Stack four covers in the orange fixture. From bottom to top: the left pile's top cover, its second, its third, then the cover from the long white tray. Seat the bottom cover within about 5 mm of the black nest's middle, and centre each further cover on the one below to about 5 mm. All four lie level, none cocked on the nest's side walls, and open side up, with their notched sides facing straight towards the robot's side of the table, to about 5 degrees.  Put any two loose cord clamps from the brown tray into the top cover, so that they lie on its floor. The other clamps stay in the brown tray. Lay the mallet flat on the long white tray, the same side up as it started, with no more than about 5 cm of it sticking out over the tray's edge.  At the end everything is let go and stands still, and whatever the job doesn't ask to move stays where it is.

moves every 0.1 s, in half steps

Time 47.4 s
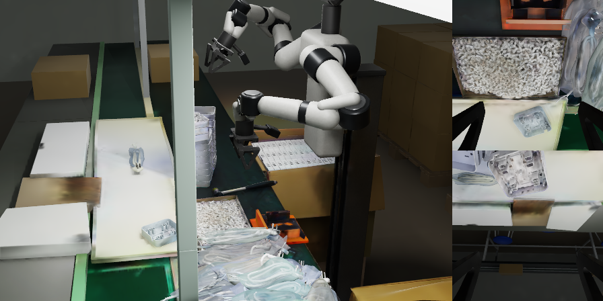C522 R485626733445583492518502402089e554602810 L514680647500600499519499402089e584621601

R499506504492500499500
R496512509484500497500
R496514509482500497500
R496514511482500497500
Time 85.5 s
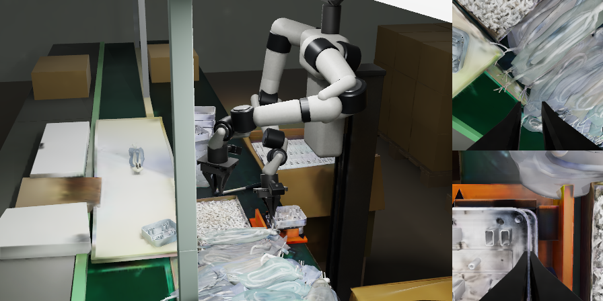C522 R537728646506592462401500484002e538658742 L494684605500600500587500451019e580610599

R492506499508500501498
R488504498
R484502499
R486502501
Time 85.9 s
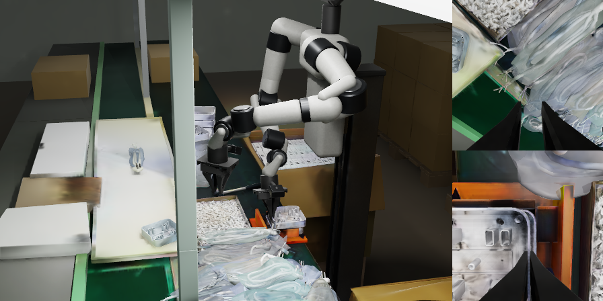C522 R537729646506594465401500483002e538658740 L494684605500600500587500451019e580610599

R487502502
R489502502
R491502503
R491502503
R491502503
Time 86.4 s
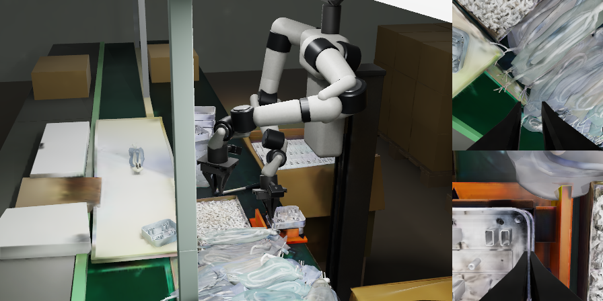C522 R537729646506594465401501483002e537657739 L494684605500600500587500451019e580610599

R491502503
R492502501
hold
hold
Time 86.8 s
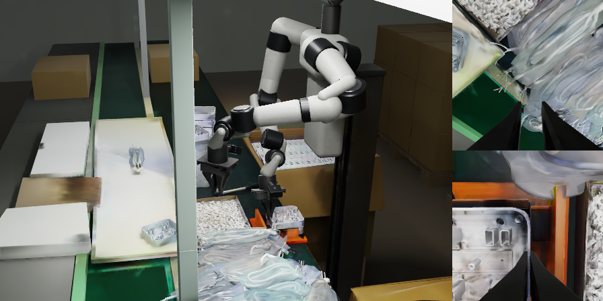C522 R536729646506594465401500483002e537657739 L494684605500600500587500451019e580610599

hold
R500500500500500500518
R500500500500500500519
R502500500500500500514
R504498499
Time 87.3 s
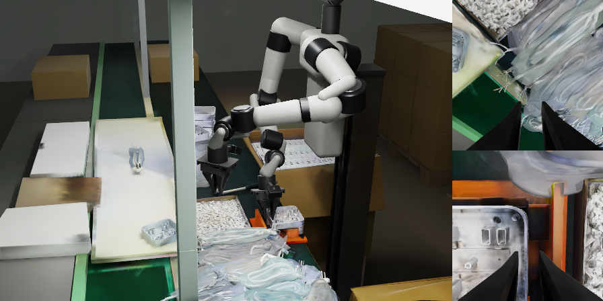C522 R535729646506594466401500484018e537657739 L494684605500600500587500451019e580610599

R505498497
R505498497
R504498499
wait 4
R500480502
R497460504
R476444520500496500500
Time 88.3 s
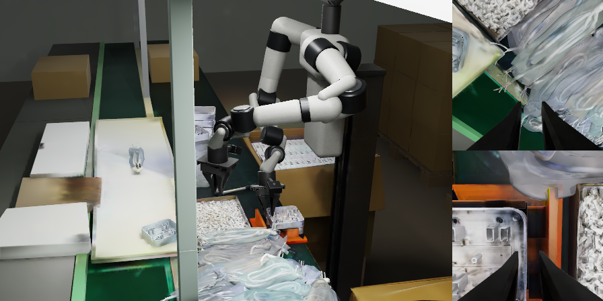C522 R534724646506593465401499483018e535655741 L494684605500600500587500451019e580610599

R458446543500494500500
R437446570504492501500
R429440579504492501500
R425434578502492500500
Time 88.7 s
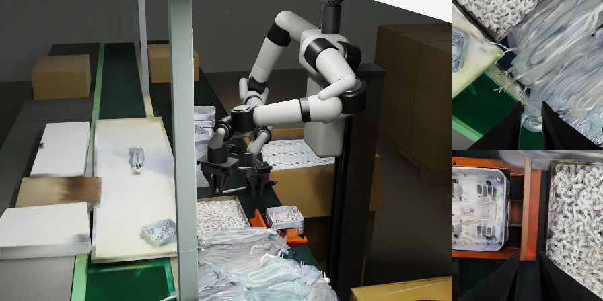C522 R524712658508594466403500477018e526645752 L494684605500600500587500451019e580610599

R425436576502492500500
R427436576502492500500
R428432574502492502500
R427434576500490502500
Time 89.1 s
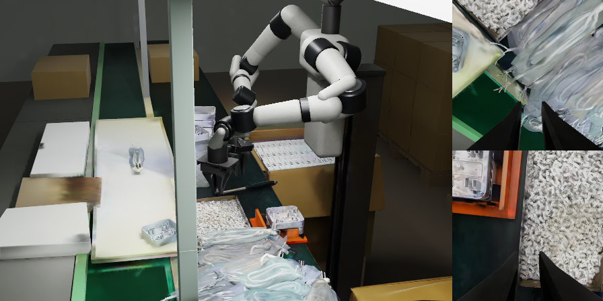C522 R510699672510594467404500471018e519629766 L494684605500600500587500451019e580610599

R427436576500490500500
R434450572502494500500
R445460559502496502500
R456466551500494500500
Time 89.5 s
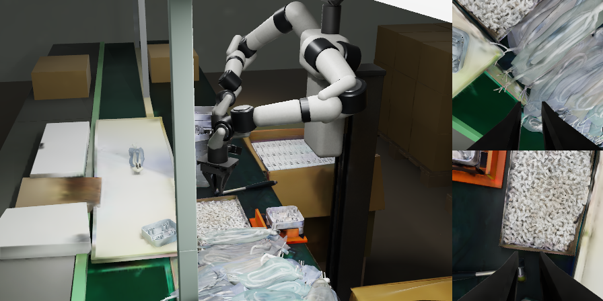C522 R497690684510594467406499467018e519615777 L494684605500600500587500451019e580610599

R474478532
R465480536502496500500
R462480544500494498500
R447476556500494500500
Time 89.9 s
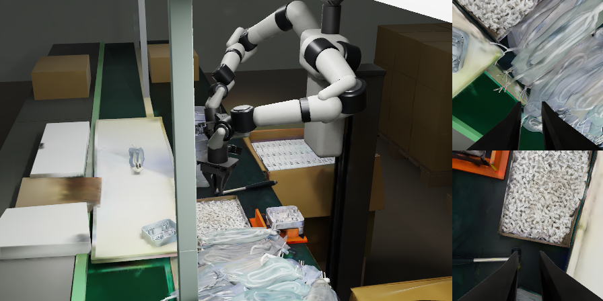C522 R492685691514593467408500462018e521610782 L494684605500600500587500451019e580610599

R455486549
R464492544502498500500
R458490543500494500500
R443488559502496500500
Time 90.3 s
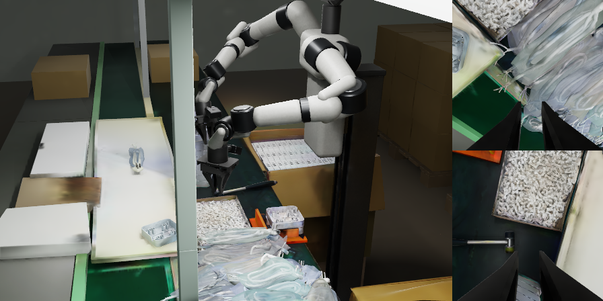C522 R484683699515593467409500459018e523606785 L494684605500600500587500451019e580610599

R457492547
R464492542502498500500
R457490545502494500500
R443488557502496500500
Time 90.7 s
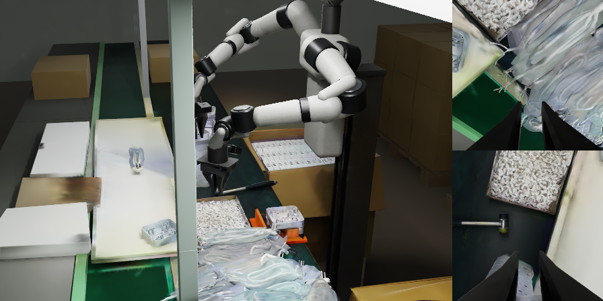C522 R475681708515593468410500457018e524603788 L494684605500600500587500451019e580610599

R459492546
R464494542502496500500
R462492544500494500500
R453490548500496500500
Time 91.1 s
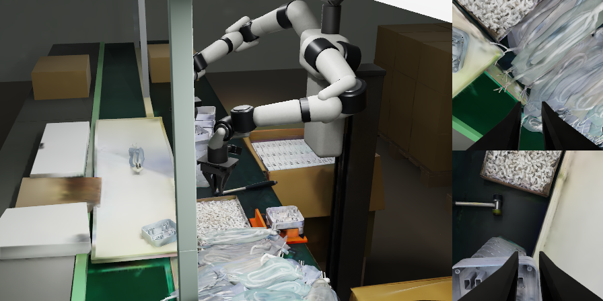C522 R468679715515594468411499454018e525602789 L494684605500600500587500451019e580610599

R464494540
R483502525
R489506518502498500500
R486508520
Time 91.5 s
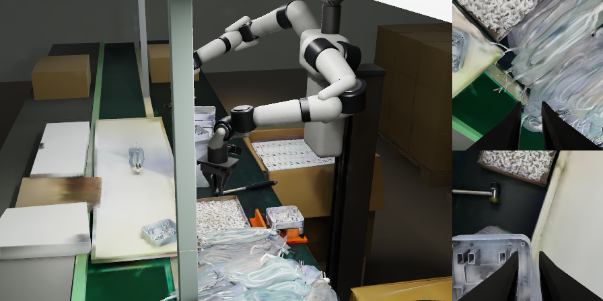C522 R462678721515594469412499453018e524602789 L494684605500600500587500451019e580610599

R482508523
R487508518500498498500
R490508510
R492506511
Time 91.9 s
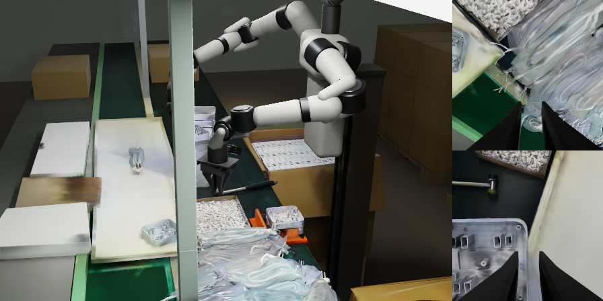C522 R459679725516594469412499453018e524603788 L494684605500600500587500451019e580610599

R492506511
R490506512502498500500
R492506511
R497504504
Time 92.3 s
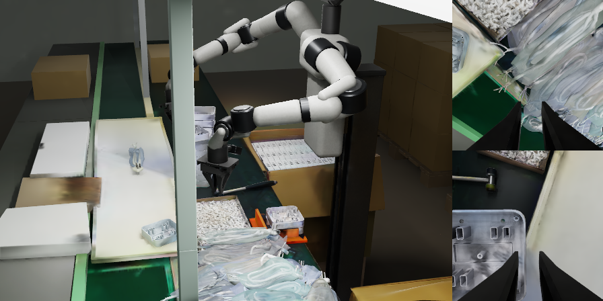C522 R458680726515594470412499452018e524604788 L494684605500600500587500451019e580610599

hold
hold
hold
hold
hold
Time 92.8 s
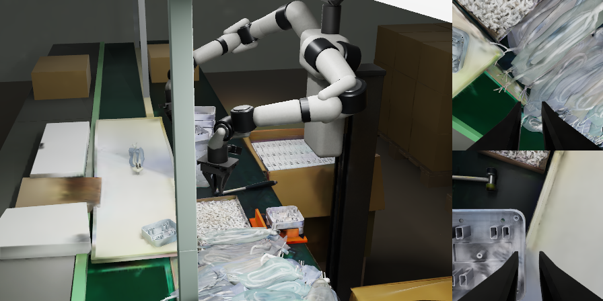C522 R458680727516594470412499452018e524605788 L494684605500600500587500451019e580610599

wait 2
R502518502
R505534505
R506540503
R502532498
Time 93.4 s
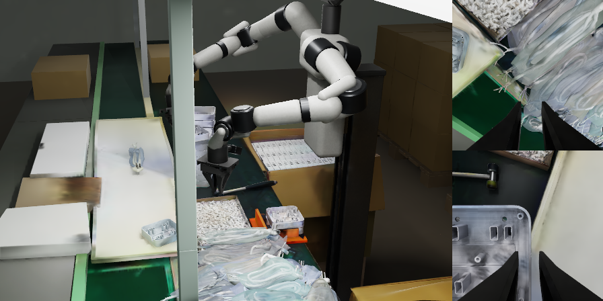C522 R458686728517594471413500452018e523607788 L494684605500600500587500451019e580610599

R499516496
R499504496
R496500497498500502481
R496500499498500502481
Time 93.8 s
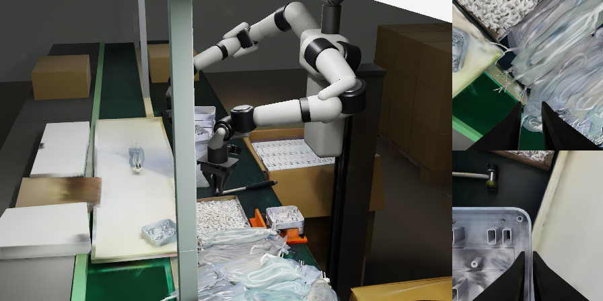C522 R459687727517594470413500451004e523608787 L494684605500600500587500451019e580610599

R498502500500500500493
hold
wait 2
R500488500
R500476500
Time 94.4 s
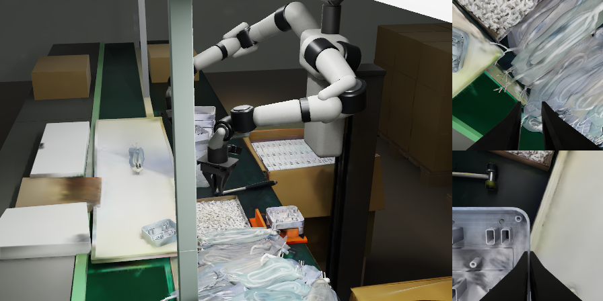C522 R458687727517594470413500451001e523607787 L494684605500600500587500451019e580610599

R514456480
R527438462
R520452467
R506478489
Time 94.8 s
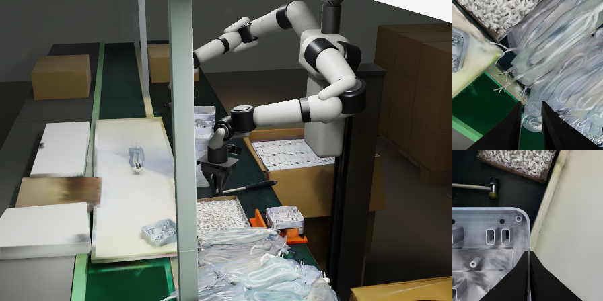C522 R461678722516594470413498450001e524603788 L494684605500600500587500451019e580610599

R504496503
R506500503
R504500503
hold
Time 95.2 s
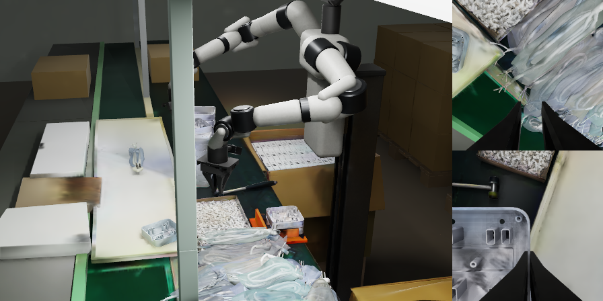C522 R461678722516594470413499451001e524603788 L494684605500600500587500451019e580610599

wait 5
R522502478500504500499
R542506457500508500499
R553506440498506502499
R528496456497504506499
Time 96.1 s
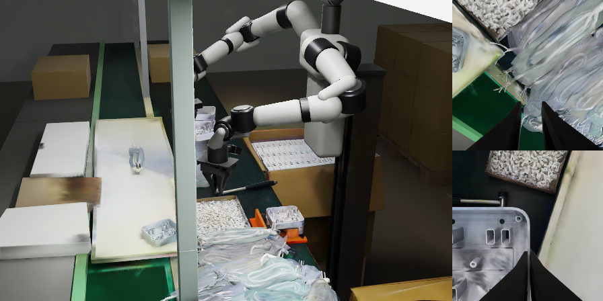C522 R470681716517594470411502455001e525603789 L494684605500600500587500451019e580610599

R524498460497504506499
R533506453499508504499
R549514442498506502499
R533506453
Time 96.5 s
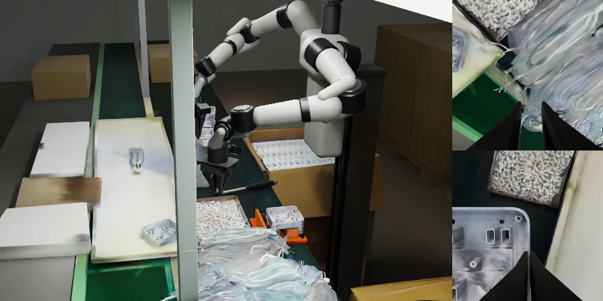C522 R477683708515594469409501458001e524603788 L494684605500600500587500451019e580610599

R528508456497504504499
R535514451499508504499
R551520442498506502499
R537512450
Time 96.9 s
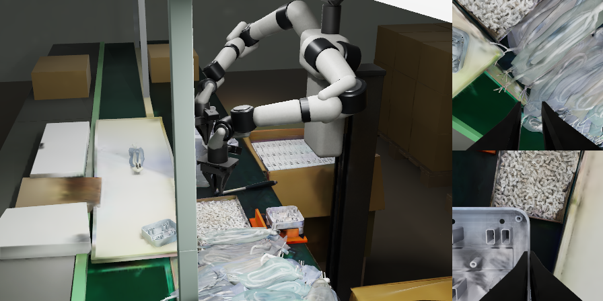C522 R485685699513594469408500462001e523607785 L494684605500600500587500451019e580610599

R532514457498502502499
R535518451500504502499
R549522442498504502499
R539512450
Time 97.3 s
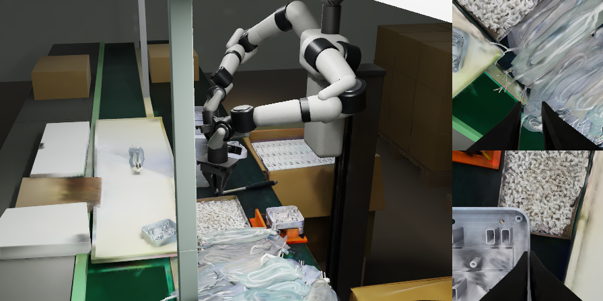C522 R493690691513594469406501465001e521612780 L494684605500600500587500451019e580610599

R534514455498502502499
R535520451500506502499
R545522441
R541516452496500501499
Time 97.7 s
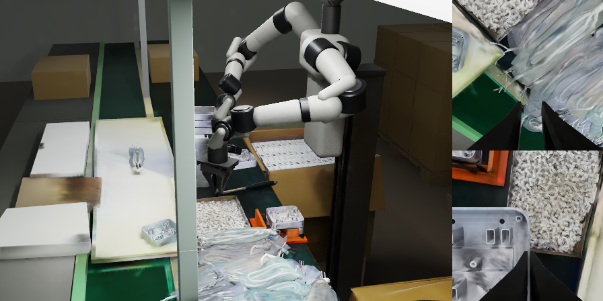C522 R500694683512594469406501467001e519619775 L494684605500600500587500451019e580610599

R534516455495504503499
R535520453497506504499
R549526444498504502499
R536518456
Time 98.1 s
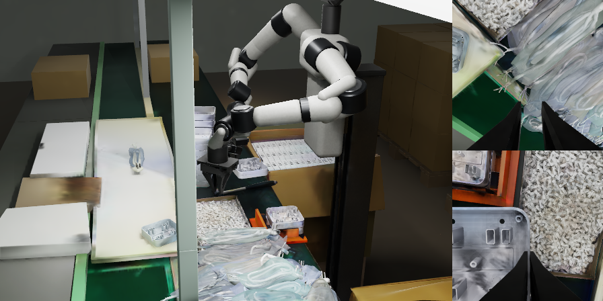C522 R509698674512594467405501469001e519627768 L494684605500600500587500451019e580610599

R527520460500504502499
R528526456499508504499
R542530445498508502499
R538520458
